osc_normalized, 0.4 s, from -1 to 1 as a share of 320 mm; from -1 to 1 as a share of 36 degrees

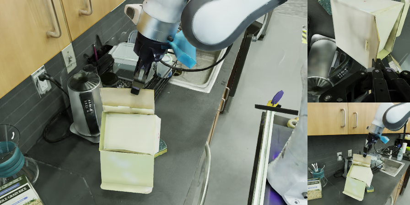R 467 71 363, 26 13 -96, -24 97 7, 2. Camera 241 528 801, 26 -67 -69, -93 -36 0

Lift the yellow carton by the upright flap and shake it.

[0.018, -0.079, -0.114, 0.517, 0.132, -0.004, 1.00]
